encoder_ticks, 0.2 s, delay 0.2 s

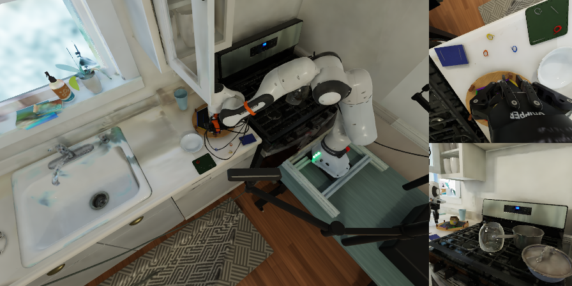R joints 55 32 -9 -102 7 132 64, 488 -438 71, 0 2 -100, 94 -33 -1, 34. Camera 867 132 1056, -28 -44 -85, -84 54 0
2679,2410,1950,891,2124,3554,2774,34

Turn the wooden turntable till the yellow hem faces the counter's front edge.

2680,2426,1944,861,2126,3607,2773,34
